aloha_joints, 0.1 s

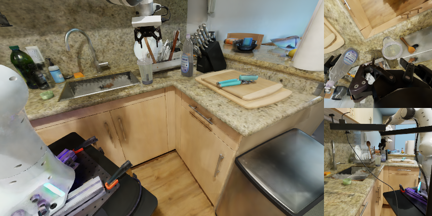R joints 24 17 -16 -99 18 130 -39, 694 136 387, 24 19 -95, -59 81 1, 88. Camera 49 -433 513, 66 52 -55, 59 -81 -6
[0.410, 0.296, -0.288, -1.723, 0.313, 2.261, -0.676, 0.99]

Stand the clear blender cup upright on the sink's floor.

[0.413, 0.315, -0.293, -1.702, 0.274, 2.244, -0.630, 1.00]
